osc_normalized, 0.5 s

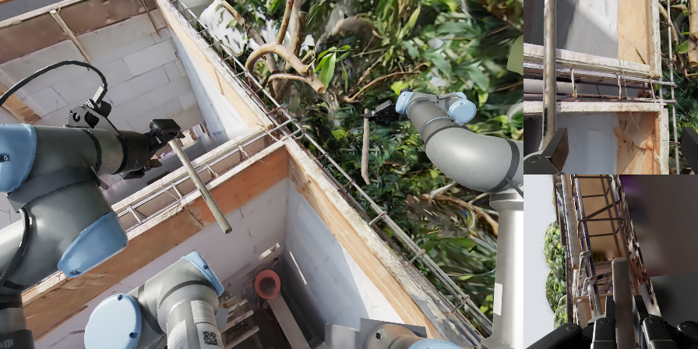R 801 -311 -11, -4 96 -28, 0 -28 -96, 16. L 365 269 307, 62 -12 -77, 54 -65 54, 87. Camera 68 -11 745, 49 11 -87, 12 -99 -6

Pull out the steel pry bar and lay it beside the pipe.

[-0.105, 0.037, 0.383, 0.004, -0.006, 0.120, 1.00, 0.000, 0.000, 0.000, 0.000, 0.000, 0.000, -0.98]
